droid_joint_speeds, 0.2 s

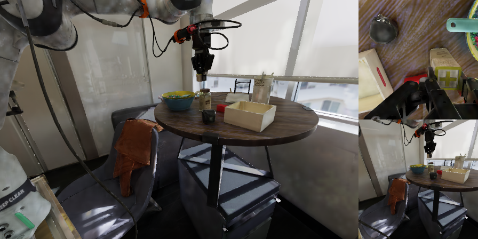R joints -16 30 -16 -59 7 90 0, 630 -319 161, 0 -2 -100, 49 87 -1, 29. Camera 71 -605 218, 74 56 -37, 58 -81 -5

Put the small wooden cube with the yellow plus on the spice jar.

[-0.05, 0.21, 0.03, 0.33, 0.03, -0.11, 0.03, 1.00]
